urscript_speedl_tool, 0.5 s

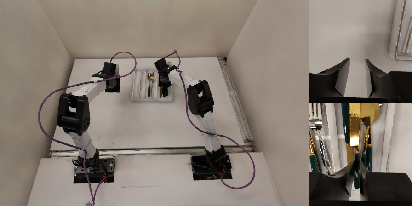R 68 908 683, -1 86 50, 100 2 -2, 11. L -234 853 605, -1 84 54, 100 1 1, 30. Camera 954, 1 86 52, 100 -1 0

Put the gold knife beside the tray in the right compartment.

speedl(in_tool([0.000, 0.000, 0.001, 0.00, 0.00, 0.00]), a=5) # right
rq_move(255) # right
speedl(in_tool([0.000, 0.001, -0.001, 0.00, 0.00, 0.01]), a=5) # left
rq_move(159) # left
